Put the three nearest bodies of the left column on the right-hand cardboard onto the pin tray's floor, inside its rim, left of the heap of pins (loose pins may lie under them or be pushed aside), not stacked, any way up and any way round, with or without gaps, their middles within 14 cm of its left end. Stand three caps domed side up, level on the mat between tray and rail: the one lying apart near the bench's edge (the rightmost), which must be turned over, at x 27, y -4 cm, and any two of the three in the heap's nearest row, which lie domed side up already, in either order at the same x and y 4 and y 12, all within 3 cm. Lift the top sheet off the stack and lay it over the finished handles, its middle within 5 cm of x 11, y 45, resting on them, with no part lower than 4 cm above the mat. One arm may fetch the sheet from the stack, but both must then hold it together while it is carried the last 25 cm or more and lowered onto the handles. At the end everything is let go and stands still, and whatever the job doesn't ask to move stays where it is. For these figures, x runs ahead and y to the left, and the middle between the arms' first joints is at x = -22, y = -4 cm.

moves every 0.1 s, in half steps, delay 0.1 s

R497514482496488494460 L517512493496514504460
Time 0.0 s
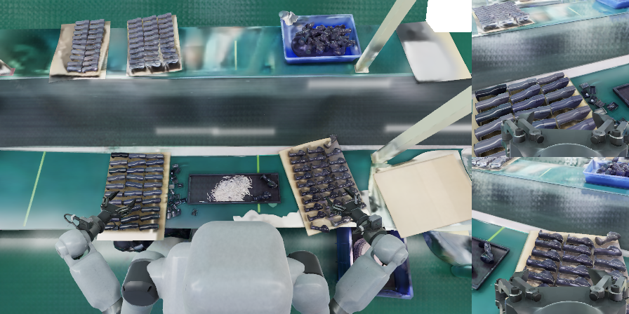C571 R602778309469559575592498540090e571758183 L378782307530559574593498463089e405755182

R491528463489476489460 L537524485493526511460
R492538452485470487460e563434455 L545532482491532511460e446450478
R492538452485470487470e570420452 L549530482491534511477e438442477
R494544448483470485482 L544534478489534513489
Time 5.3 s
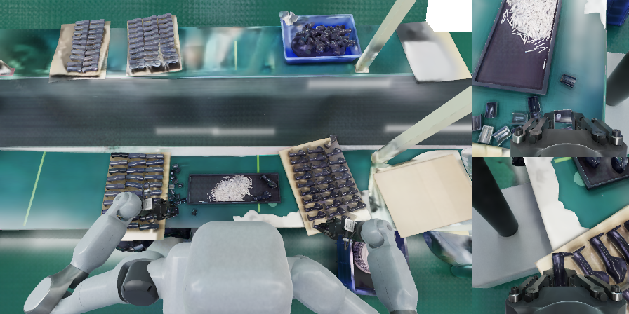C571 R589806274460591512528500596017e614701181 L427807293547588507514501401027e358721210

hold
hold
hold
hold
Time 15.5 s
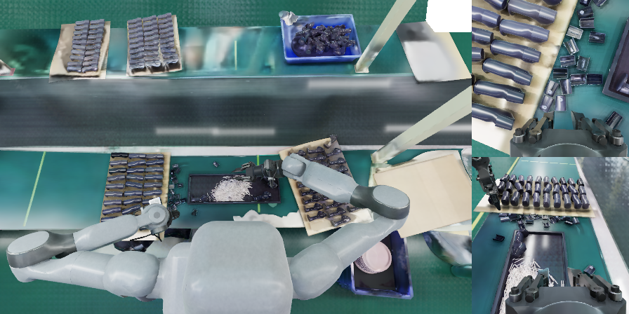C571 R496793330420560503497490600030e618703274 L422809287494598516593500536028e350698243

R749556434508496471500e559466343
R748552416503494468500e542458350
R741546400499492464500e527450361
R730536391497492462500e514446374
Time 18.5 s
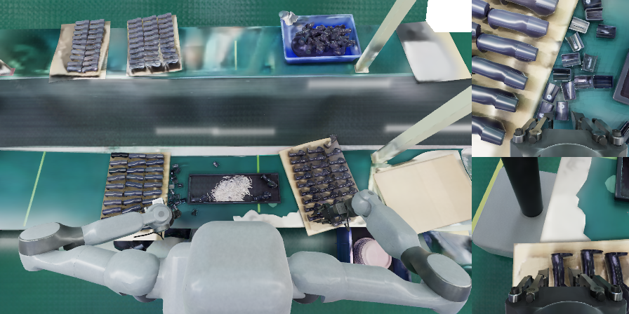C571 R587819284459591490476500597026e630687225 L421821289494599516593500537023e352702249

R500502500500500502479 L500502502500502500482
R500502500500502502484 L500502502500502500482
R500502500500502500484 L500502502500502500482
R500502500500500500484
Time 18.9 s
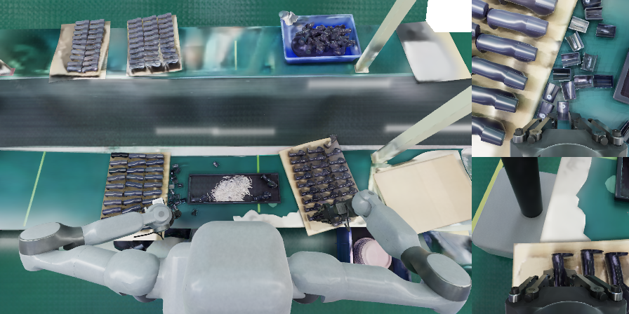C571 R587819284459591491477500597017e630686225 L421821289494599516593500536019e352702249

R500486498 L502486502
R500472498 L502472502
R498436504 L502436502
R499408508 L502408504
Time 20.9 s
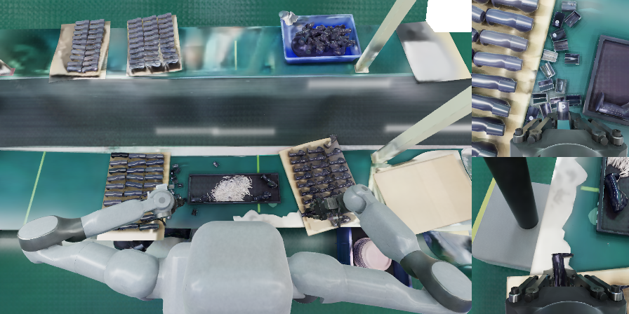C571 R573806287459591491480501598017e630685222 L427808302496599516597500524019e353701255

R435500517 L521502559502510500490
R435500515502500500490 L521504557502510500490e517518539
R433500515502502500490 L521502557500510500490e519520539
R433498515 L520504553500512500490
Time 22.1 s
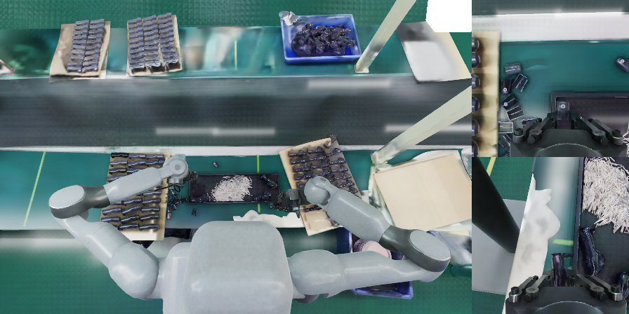C571 R536806297459591494486500599017e629699245 L442809334501599517600500498019e367706281

R433500513500500502490 L521504557502510500490
R435500515500502502490 L520510555500510500490
R433500515 L518514553500510502490
R433500513502500500490 L516524549502508502490
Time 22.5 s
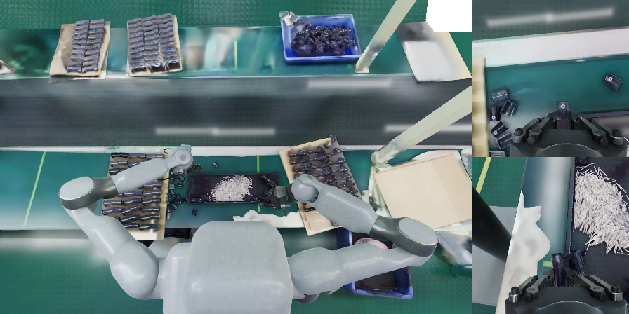C571 R525806300459591495488501599017e627704255 L446810344502599517599500490019e373707289

R433500513500500502490 L516532545502508500490e535492539
R433498511500500502490 L513540537498508500490e535488539
R437500515 L507540538500508502490
R433500513500502502490 L502536526
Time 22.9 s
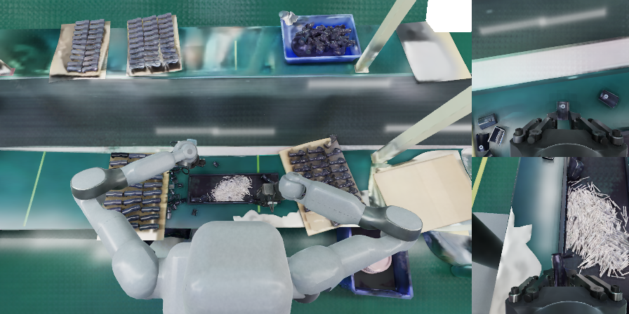C571 R513806303459591495490500599017e622709265 L450816353504598518599499483019e379707295

R433502513 L499536508
R435502511e460484579 L498524500498500502514e518482519
R435500513500500500490e453454594 L500512500498502502513e516468521
R443500521504500498490 L496476500500502502511
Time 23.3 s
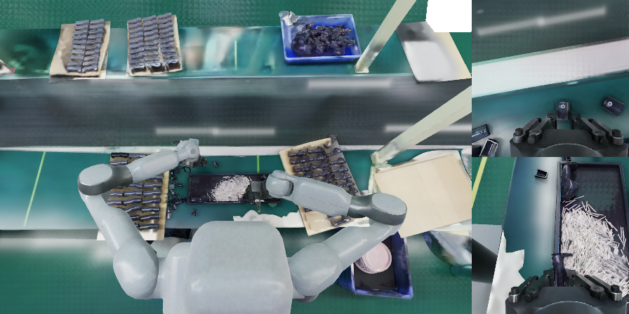C571 R500807305457590495492502600017e615710278 L451821354503599517598500482027e381706297

R444500523 L493456493
R441502515502500498490e442466577 L477460486
R439502517e438468573 L460476481502502498500e468462477
R439502517502500498490 L450488474e466460473
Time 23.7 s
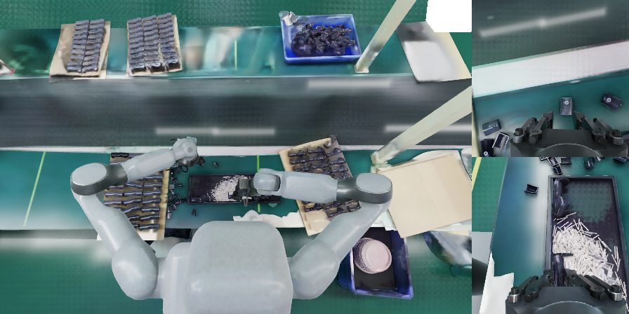C571 R490806308458591497494501600017e606704291 L447814352503598517598500482030e379701296

R439502517 L448488474502504502500
R441502515 L450488474
R441502515500500500490 L450488474
R439504515502502500490 L452488474500504500500e471468468
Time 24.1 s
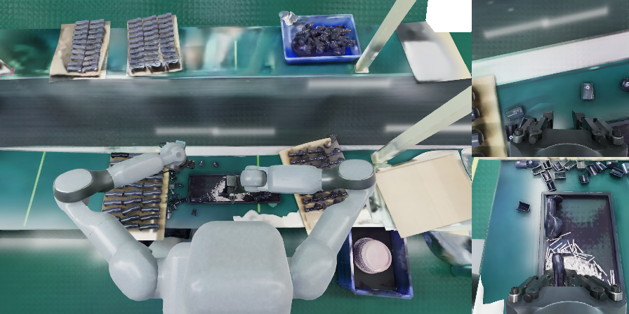C571 R477806312458591497495501600017e593701303 L435811347503598518598500481030e371694288

R439504515e433484544 L456488473e475462468
R439502513500500500490e431482542 L460490471
R439502519502502500490 L463492469500502500500
R439502519 L473494464
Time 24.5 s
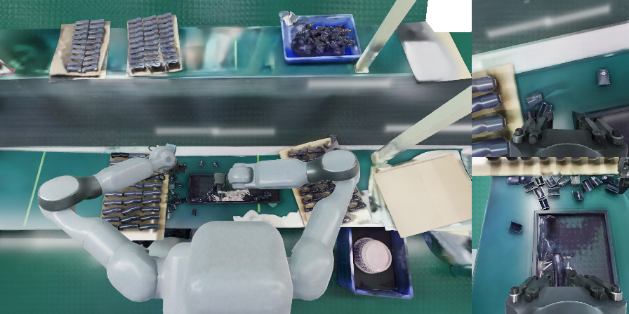C571 R465807315458591499498500600017e581699310 L427809342504598518598500479030e365689281

R437502511500502500490e428484532 L477494464500504498500e484470473
R439504511e424474530 L485494461e488466479
R445506516 L485494461500504502500
R453520516502500498490 L496498456
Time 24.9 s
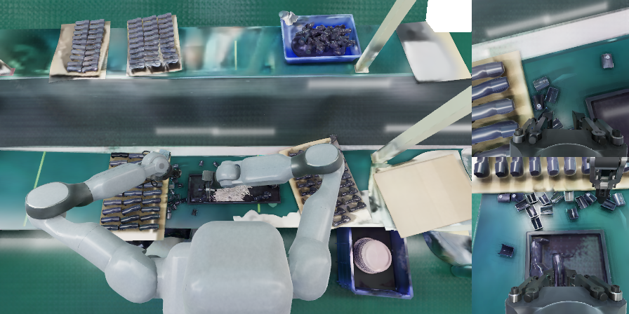C571 R455807317457590499499501600017e570697315 L424807336505598518597500477030e362685276

R459532511e435492517 L502500456
R468548505e437490515 L510500453502502500500e495484486
R481554508 L516500453e497482492
R492548505 L522502446500504500500
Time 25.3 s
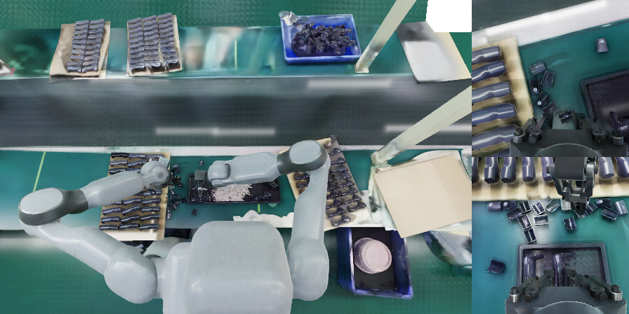C571 R447814319458591499500500600017e559697318 L425807326504598519597500475030e360684272

R496540498 L526504446
R500524498500500500515e476492504 L528506446500504498500
R500512500500500500515e478480504 L530506443
R502480506504500498513 L528506444e505496508
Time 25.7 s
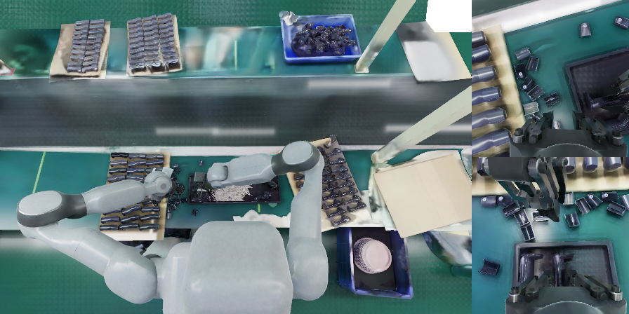C571 R446819319457590499500501600022e555698318 L429807318505598520596500474030e359684271

R500452504 L530506443498504500500e507496511
R498436500 L528504444
R498436506e504440500 L530504443
R500462506e492448501 L530506443500504500500
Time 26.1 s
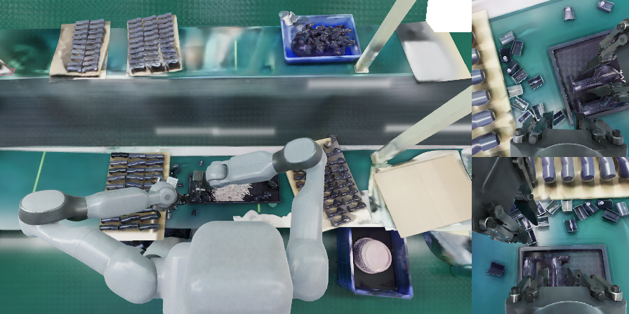C571 R446809318458591499500501600030e555691318 L435807306505598520596500473030e360684272

R503486508 L530506443
R504502502 L519504462
L517502466
L516504469
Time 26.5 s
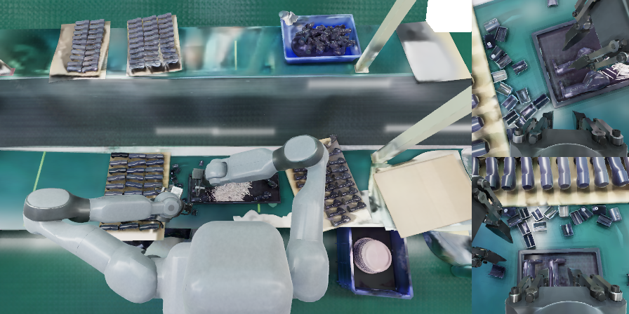C571 R446807319458591500500500600030e554686318 L439808299506598520596500471030e361686274

Re486482501 L519504462500504498500e500518504
Re484480499 L510504477e498514498
L509502481
L509500485
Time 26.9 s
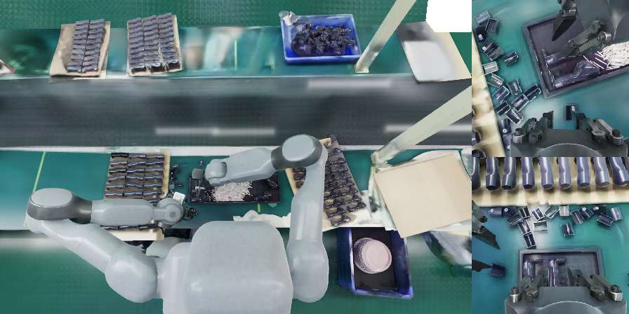C571 R446807319458591500500500600030e553684318 L442808293506598520595500470030e361688275

L511500483
L509502487
L509502489
L507502489
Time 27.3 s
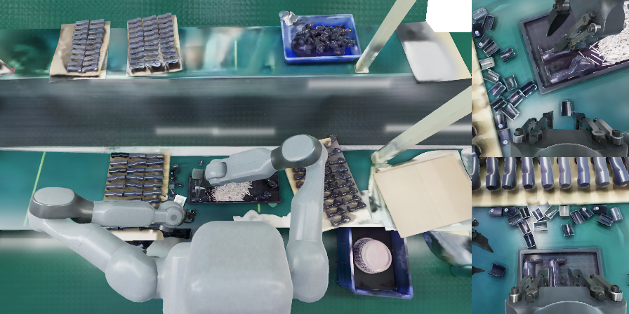C571 R446807319458591500500500600030e553684318 L443809291506598520595500470030e361689276

L507500489
L507500489
L505502492
L504502496
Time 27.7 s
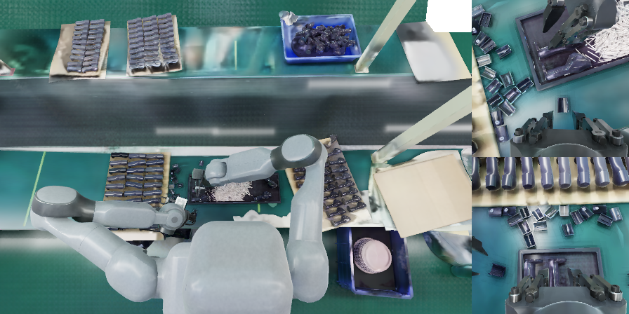C571 R446807319458591500500500600030e553683318 L444809289506598520595500470030e362690277

hold
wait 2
R500498502e506502500
R505494510498500506500e522506498
R510486521497502512500e546510494
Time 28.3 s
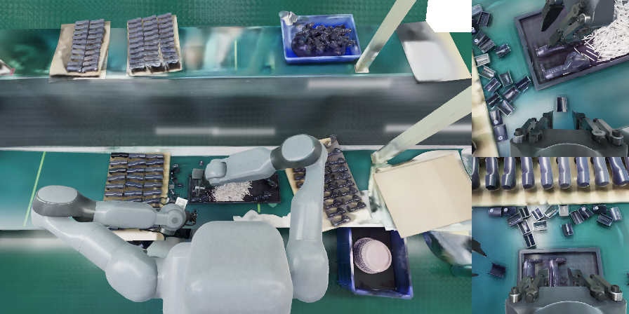C571 R446806320456590500499500600030e556684318 L445809289507598520595500470030e362690277

R525482536497504516500e569516488
R536474545498506520500e591522483
R553472554498506522500e608528471
R571470558498506522500e621530458
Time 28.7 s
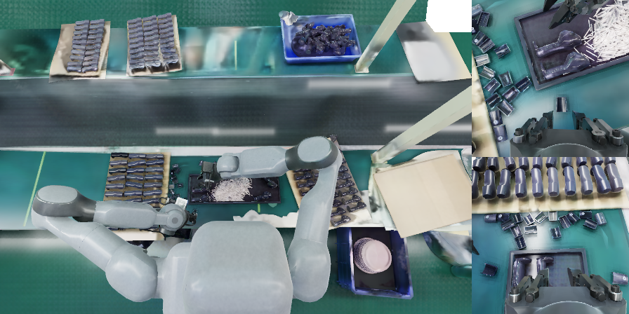C571 R452801327444583499500501600030e571687314 L445809289507598520595500470030e362690277

R593470561500506522500e632532443
R617472559504506522500e639532427
R642480549505504518500e641530408
R665490535507502513500e636528391
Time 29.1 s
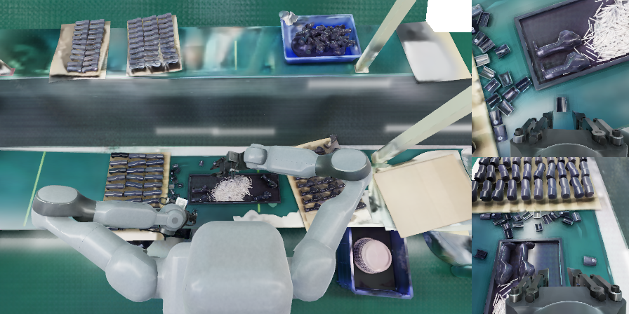C571 R469796336434575500500499600030e592692304 L445809289507598520595500470030e362690277

R684500519509502507500e628524375
R703510500508502501500e617518360
R713518477508500495500e604510351
R721526456507500489500e588504344
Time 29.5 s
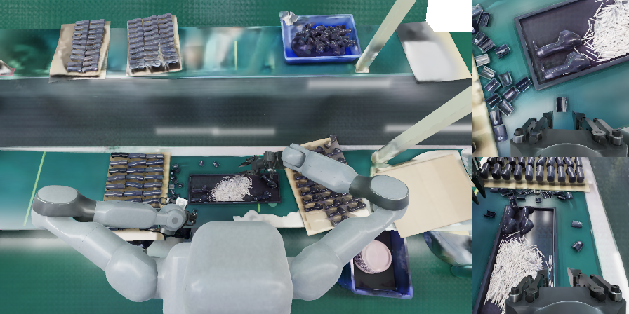C571 R509797337431572503496492600030e617696276 L445809289507598520595500470030e362690277

R723532434505498484500e569496342
R720534416500498480500e554490345
R711532405498498476500e536486351
R696528396496498474500e523482362
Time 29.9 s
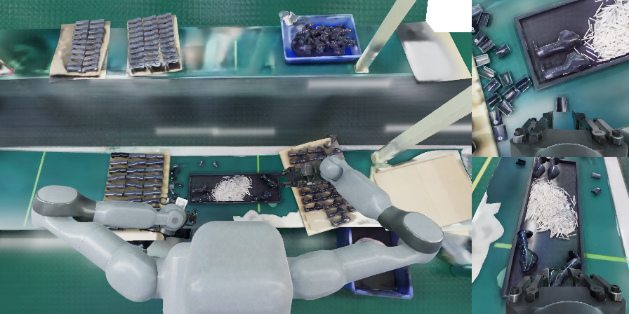C571 R552803321442581501489491599030e628695248 L445809289507598520595500470030e362690277

R676520393494500476500e512478375
R654516395492500479500e503478393
R627510407492500481500e499482414
R591504432495500486500e497486436
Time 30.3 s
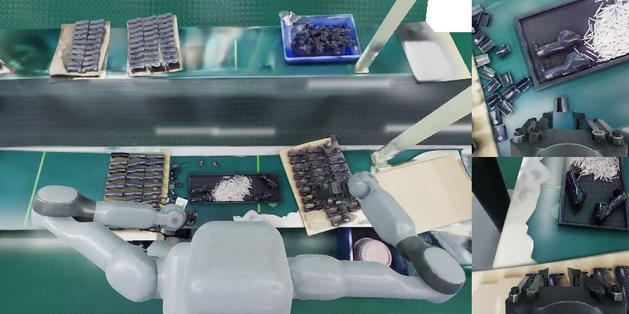C571 R580807303454589496486497599030e631692229 L445809289507598520595500470030e362690277

R551500460495500492500e497492464
R523500484e499496484
R508500497
hold
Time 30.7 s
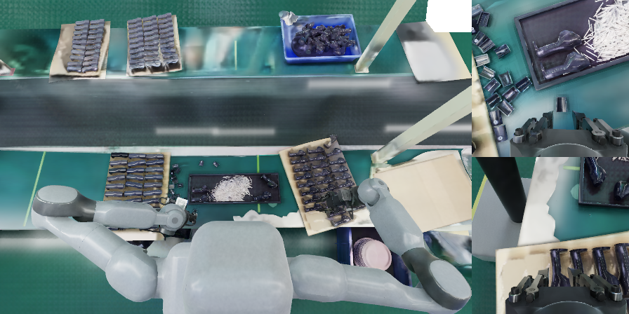C571 R588807296458590494486500599030e630690223 L445809289507598520595500470030e362690277

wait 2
R492518497 L500516506
R479534494 L503534510
R473544490 L501544514
R471546490 L501542514500496500500
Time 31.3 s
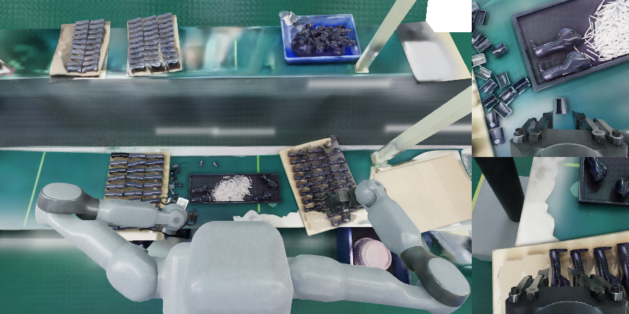C571 R587811296458591494486500599030e630691224 L445813289507598520595500469030e364692280

R481542491 L501538512
R489536493 L501534508
R498524496 L500522506
R498512496 L500512504e500514496
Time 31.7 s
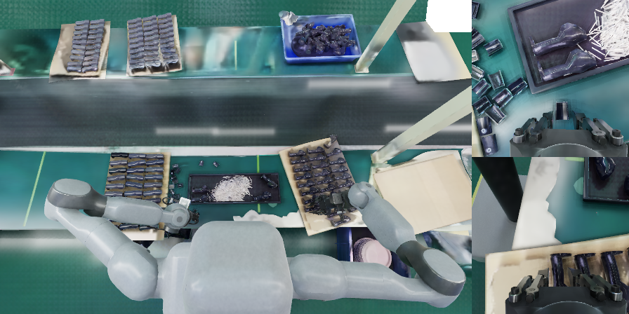C571 R583819294458591494486500599030e631691229 L445820291506598520596500471030e367696283

R500506498500498500469 L500504504500500500470e496510494
R500504500500498500469 L498502502500500500470
R500502500500500498480 L498500504500500500480
R500502500500500498483 L498500502500500500482
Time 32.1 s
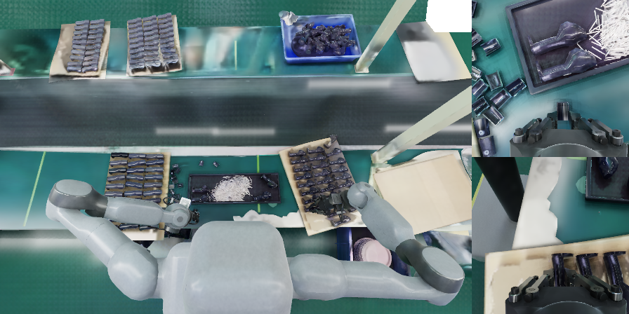C571 R583819294458591493485500599017e631692230 L446821291507598520596500470019e367697283

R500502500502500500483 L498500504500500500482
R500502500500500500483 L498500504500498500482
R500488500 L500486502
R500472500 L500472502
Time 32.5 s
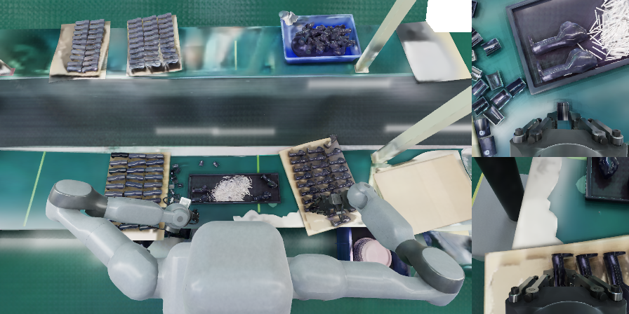C571 R584819294459591493485501599017e631691228 L445820291506598520596500471019e366696282

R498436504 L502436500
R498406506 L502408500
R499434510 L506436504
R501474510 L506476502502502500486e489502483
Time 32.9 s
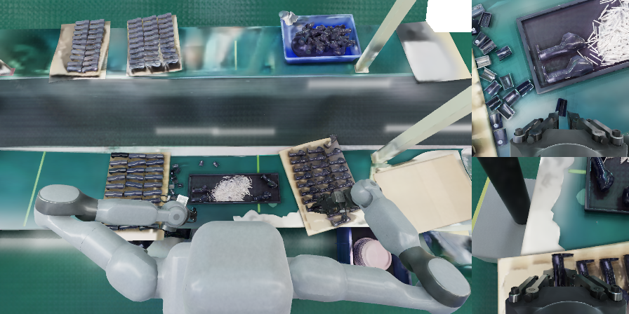C571 R583806294459591493485501599017e630690223 L445807292506598520596500471000e363691278

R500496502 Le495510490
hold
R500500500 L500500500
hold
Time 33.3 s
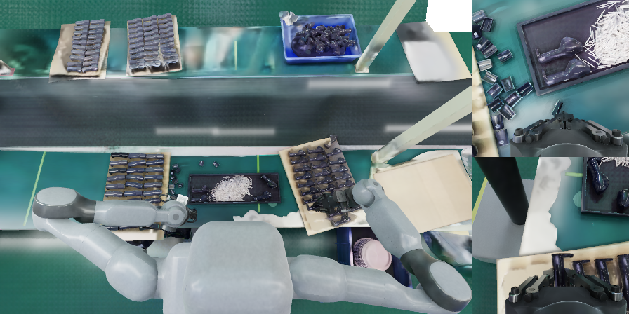C571 R584806294459591493485501599017e630690222 L445807291506598520596500471000e361691274

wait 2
R476500506 L498502502502514496539
R455500512 L496502504501530492539
R437500513500500500490 L490504503501534492531
R435500515 L491504507503534492512
R435498513 L490504505501534492500
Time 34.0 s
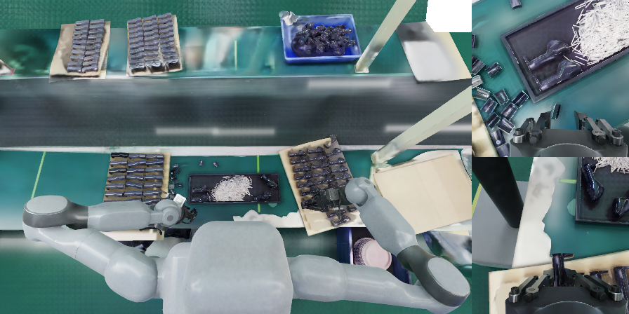C571 R574806297459591494487501599017e631691226 L446807292518597519585495448038e357689267

R437498513500500502490 L489504507502534494500
R437498513 L489504509502532494500
R437500513 L489506507501532492500
R435500513 L489506507503534492500e500468496
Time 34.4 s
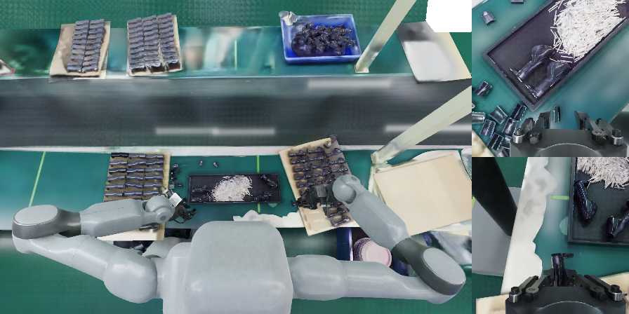C571 R563806300459591495488500599017e631692232 L445808293528595514568491427038e355686261

R435500513500500502490 L487506507501534492500e507460511
R435498513 L487504507502536494500
R437500511 L487506511504534494500
R437500511500500500490 L491504509503534492500
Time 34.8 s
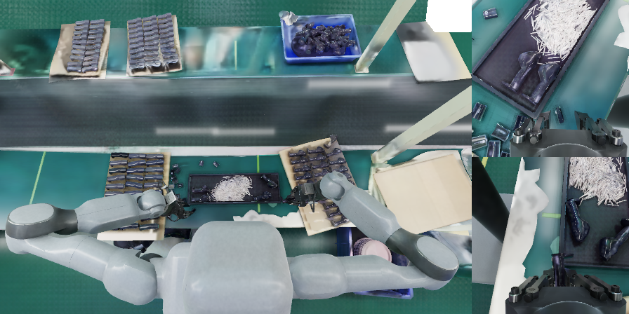C571 R551806303458591495489500599017e630694240 L444808293537593507546488412038e356681262

R437500511 L489504509503534492500
R435498511 L489504509503534492500e517474531
R435498513500500502490 L489506509502534494500e519476535
R435498513 L487506509502536494500
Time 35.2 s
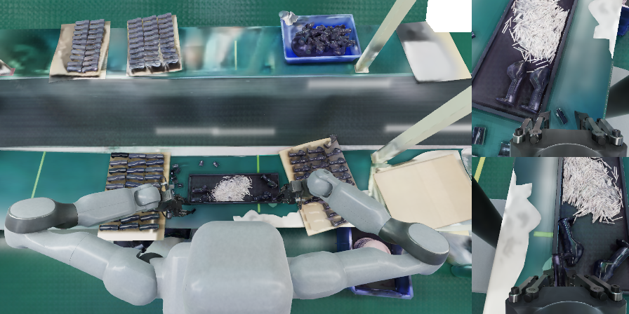C571 R541807306459591496491500600017e629696248 L443809294544590499524488404038e357678265

R437500511 L491506511503536492500
R435500513 L491506509503536492500
R435498513500500500490 L491506507501534492500
R435498511 L491506509501534492500
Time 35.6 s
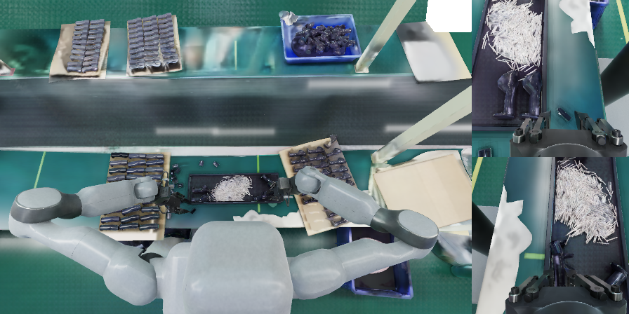C571 R528807309459591497492500600017e626699260 L442809295548587487493489401038e361676272

R435498511 L491504511503536492500e512508523
R435500511 L491504511503536492500e510512521
R437500513500500500490 L493504511503534492500
R437500513 L493504511503536492500
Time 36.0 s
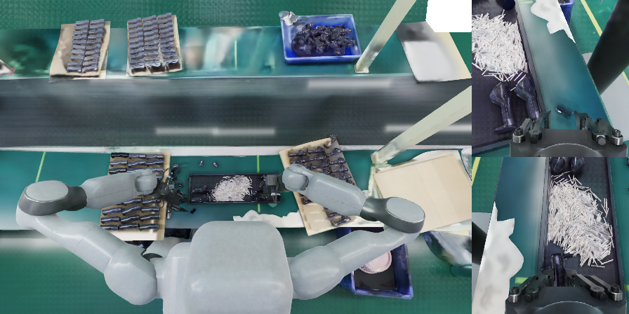C571 R517807312459591497493500600017e621701271 L441810296549584475467492406038e364676278

R435498513 L493504509503536492500
R437498513500500502490e463498561 L493506511503536492500
R437500513e461494561 L493504509503536492500
R441500515500500500490 L493504509503536492500e514520521
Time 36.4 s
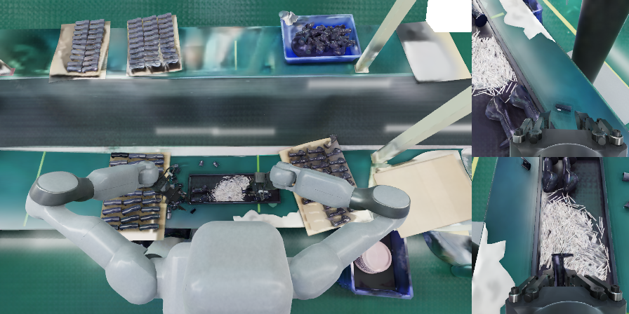C571 R505807315458591497494501600017e614704281 L440810296546581464442497418038e368678284

R439498517 L495504508503536492500e512524519
R437498515 L499504508502520494500
R437500513502500500490e449492558 L501502508
R435500511e445482561
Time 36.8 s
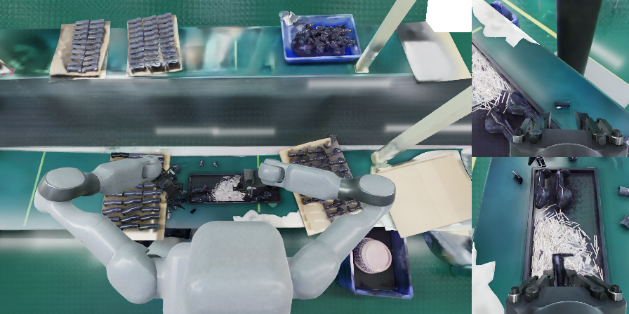C571 R493807318457590498496501600017e606704291 L439811297543580458430500428038e370680287

R439500513502500498490
R439498517
R437498513e444490547
R437500513e440482549 Le493508493
